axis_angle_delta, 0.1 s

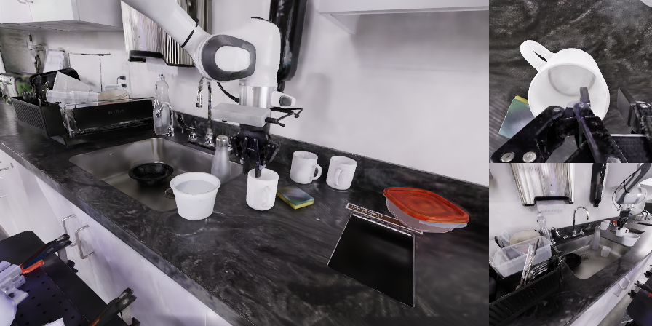R 534 -188 232, 0 -4 -100, 0 100 -4, 35. Camera 31 -470 490, 79 48 -38, 55 -83 8

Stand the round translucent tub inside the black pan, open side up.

position: -1.1 0.6 3.7; rotation: 0.81 -0.53 -0.23 2.1; gripper: 4.5
